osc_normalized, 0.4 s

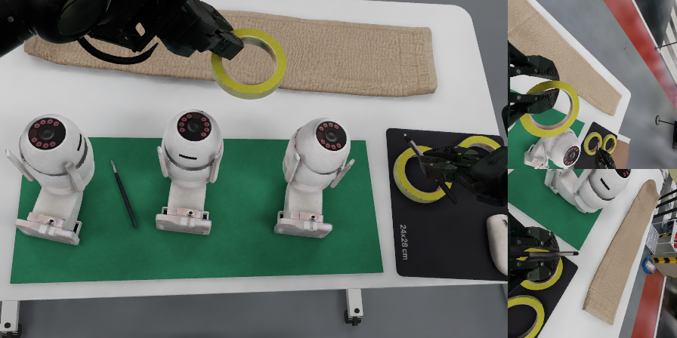R 454 -423 96, 51 37 -78, 53 -84 -5, 8. L 586 -80 233, 35 -55 -76, -84 -54 0, 17. Camera 152 -3 851, 35 -15 -93, -5 -99 14

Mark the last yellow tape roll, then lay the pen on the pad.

[-0.183, -0.267, -0.111, -0.029, 0.016, -0.306, 1.00, 0.000, 0.000, 0.000, 0.000, 0.000, 0.000, 1.00]
